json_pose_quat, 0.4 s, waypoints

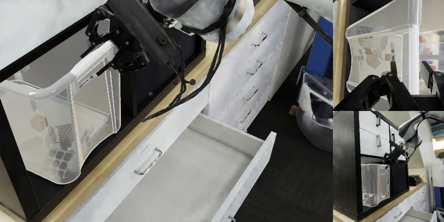R 765 -1 321, 62 38 -69, 73 5 68, 40. Camera 306 468 784, 39 -62 -68, -85 -53 0
{"arm": {"position": [0.765, -0.001, 0.321], "rotation": [0.130, 0.581, 0.712, 0.373], "gripper": 0.040}}

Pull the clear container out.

{"arm": {"position": [0.772, 0.003, 0.322], "rotation": [0.138, 0.572, 0.712, 0.383], "gripper": 0.039}}
